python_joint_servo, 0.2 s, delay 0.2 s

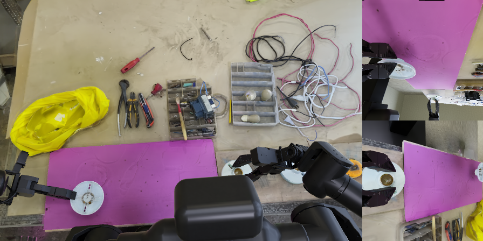R joints 27 -64 -2 -145 -11 39 58, 254 -153 93, 0 57 -82, 100 -1 0, 38. L joints 47 89 16 -82 65 53 -80, 218 423 85, -17 -81 -56, -7 -55 83, 9. Camera -2 58 1188, 39 -2 -92, -8 -100 -1
right.servo_j([0.479, -1.117, -0.027, -2.531, -0.188, 0.675, 1.013])
right.gripper.move(0.038)
left.servo_j([0.821, 1.556, 0.284, -1.438, 1.140, 0.924, -1.390])
left.gripper.move(0.009)

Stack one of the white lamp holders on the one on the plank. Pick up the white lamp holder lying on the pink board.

right.servo_j([0.489, -1.123, -0.134, -2.611, -0.242, 0.753, 1.056])
right.gripper.move(0.000)
left.servo_j([0.786, 1.410, 0.514, -1.563, 0.901, 1.148, -1.510])
left.gripper.move(0.000)
